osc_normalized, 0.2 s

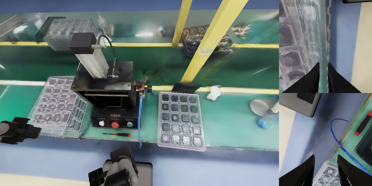R 291 -107 171, 0 1 -100, 91 41 0, 35. L 380 360 135, 0 -2 -100, -100 7 0, 12. Camera 350 -176 671, 43 7 -90, 6 -100 -5

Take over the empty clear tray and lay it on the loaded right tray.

[-0.029, 0.212, 0.007, 0.001, -0.001, 0.329, 0.21, -0.310, 0.130, -0.003, 0.001, 0.007, -0.247, 1.00]
